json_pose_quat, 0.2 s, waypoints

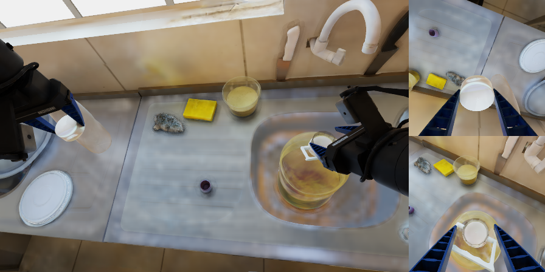R 408 -124 206, 59 40 -70, 57 -82 1, 61. L 371 395 340, 0 0 -100, -35 94 0, 52. Camera 150 1 706, 46 24 -86, 11 -97 -21
{"right": {"position": [0.408, -0.124, 0.206], "rotation": [0.112, -0.879, -0.277, -0.372], "gripper": 0.061}, "left": {"position": [0.371, 0.395, 0.340], "rotation": [0.000, 0.177, -0.984, 0.000], "gripper": 0.052}}

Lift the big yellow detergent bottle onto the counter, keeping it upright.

{"right": {"position": [0.409, -0.123, 0.200], "rotation": [0.115, -0.879, -0.277, -0.371], "gripper": 0.060}, "left": {"position": [0.371, 0.394, 0.340], "gripper": 0.011}}
